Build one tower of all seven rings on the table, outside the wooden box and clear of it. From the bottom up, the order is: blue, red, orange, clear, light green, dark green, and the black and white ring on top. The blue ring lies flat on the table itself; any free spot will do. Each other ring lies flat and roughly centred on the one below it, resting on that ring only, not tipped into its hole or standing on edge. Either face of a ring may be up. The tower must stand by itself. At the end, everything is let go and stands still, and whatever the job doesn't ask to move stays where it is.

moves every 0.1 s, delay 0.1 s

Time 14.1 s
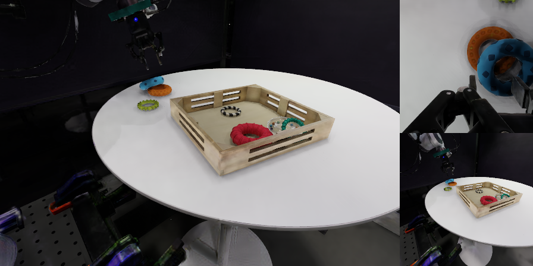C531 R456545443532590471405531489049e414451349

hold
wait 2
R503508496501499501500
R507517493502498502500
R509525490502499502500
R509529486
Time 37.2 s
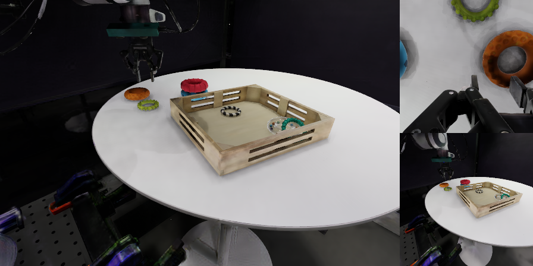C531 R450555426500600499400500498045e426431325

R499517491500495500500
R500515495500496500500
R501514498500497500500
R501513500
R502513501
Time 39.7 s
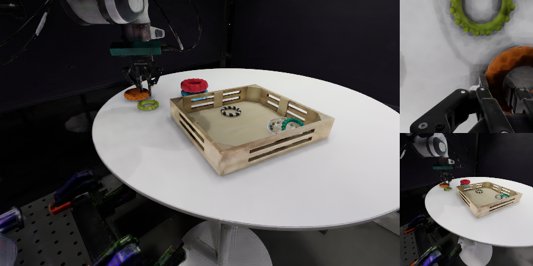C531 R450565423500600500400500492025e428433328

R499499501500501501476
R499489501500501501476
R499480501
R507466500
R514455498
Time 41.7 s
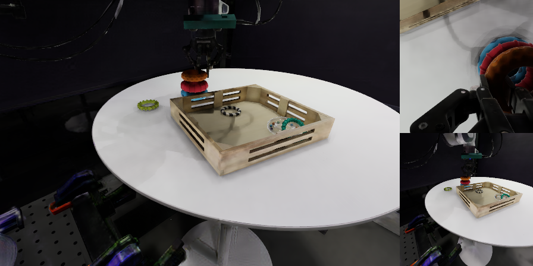C531 R501550423500600500400500493024e443439328

R500505502
R500502502
R501501503
R501499503
R501498503
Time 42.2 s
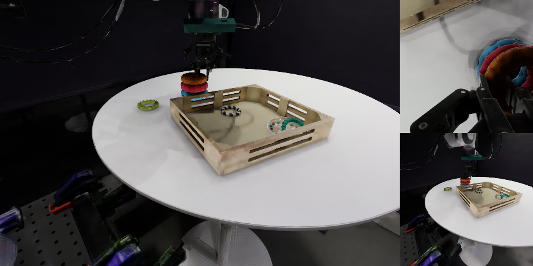C531 R501551422500600499400500493024e443439328

R501498503
R501499503
R500499502
hold
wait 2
R498499499
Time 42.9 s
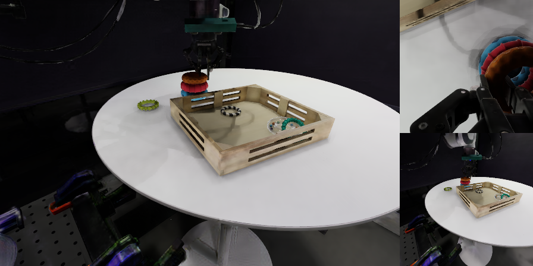C531 R502551423500600500400500493024e444440329

hold
hold
hold
hold
R501501499500500500522
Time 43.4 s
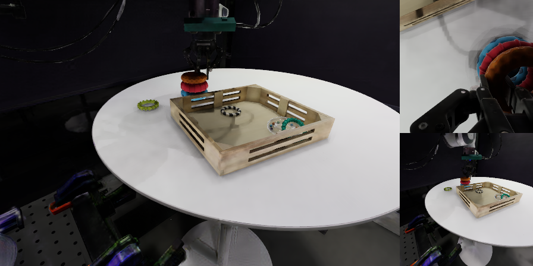C531 R501551423500600499400499493024e443440329

R501501499500500499522
R500501499500500500522
R500501499500500500513
hold
hold
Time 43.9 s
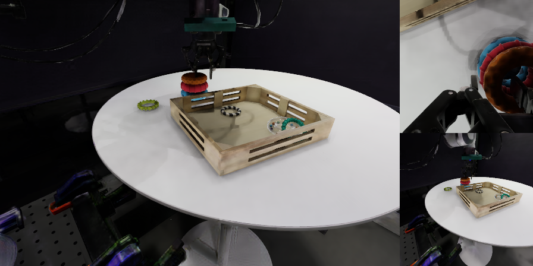C531 R501551423500600499400499493046e443440329

hold
R500490500
R500479500
R502466496
R504455492499500499500
R516459474496500499500
R528468457493500499500
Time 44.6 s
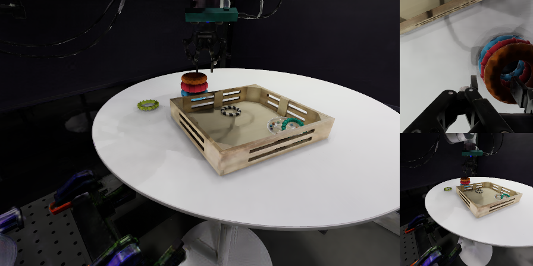C531 R502544423500600498400500494046e443439327

R543483438489499499500
R553495426487499499500
R557503422486498499500
R557507422486498498500
R555511424488498498500
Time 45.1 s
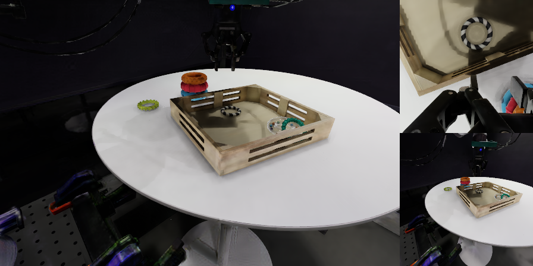C531 R519539400500599485400499495046e446436322

R553515426489498498500
R547517432490498499500
R542518438491498499500
R531516452493498499500
R523515463495498499500
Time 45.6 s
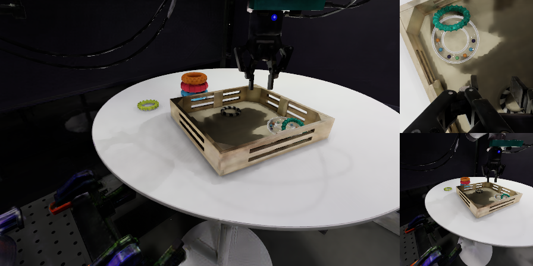C531 R539545373500596472400499495046e452438319

R515513477497497499500
R510513485498497499500
R507509492499497498500
R506506495500497498500
R505503497501497497500
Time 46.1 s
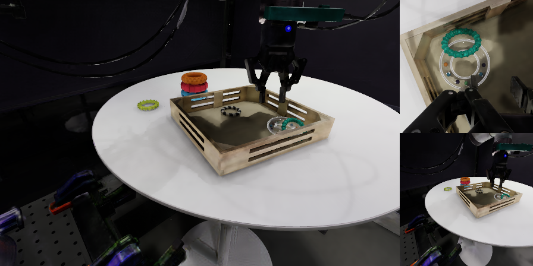C531 R542549365499595469400497495046e455440319

R505502498501498497500
R505502497501498497500
R505502497501498497500
R503501497
R501500498
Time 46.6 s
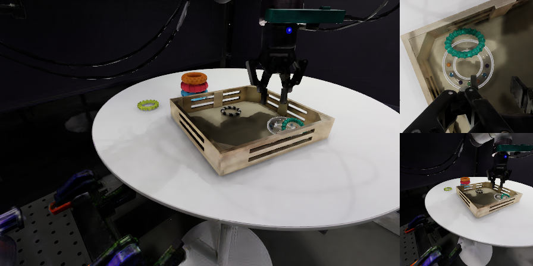C531 R544550365501595469400499494046e455440319

R499498499
R497497501
R497497501
R498498501
hold
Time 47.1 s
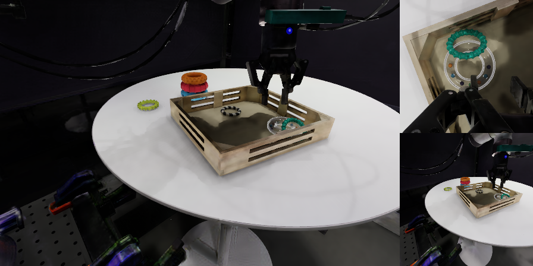C531 R544549365502595469400500493046e454439318

hold
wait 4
R501512497
R501522494
R501532490
R502537489
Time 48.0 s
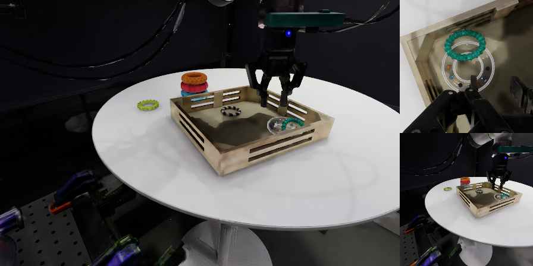C531 R543552363502595470400500493046e455439317

R503533491
R503527494
R503519497
R503514498
R503511499
